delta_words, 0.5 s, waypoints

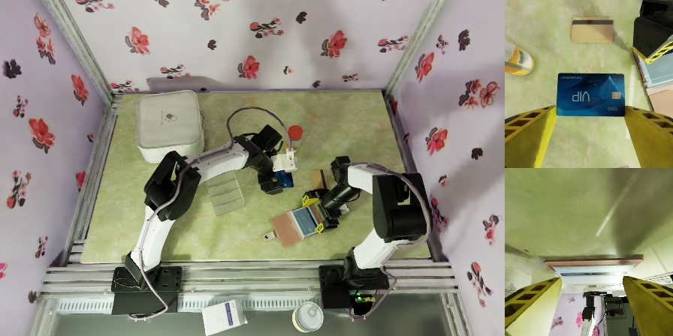R 199 948 363, -50 84 -19, 36 0 -93, 79. L 86 910 492, 48 87 9, 11 4 -99, 84. Camera 972, 0 87 50, 100 0 0

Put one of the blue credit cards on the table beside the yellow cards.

R right 4 down 2 away 1 tipright 1 open 1 L right 7 down 26 away 12 tipnear 2 cw 2 close 3
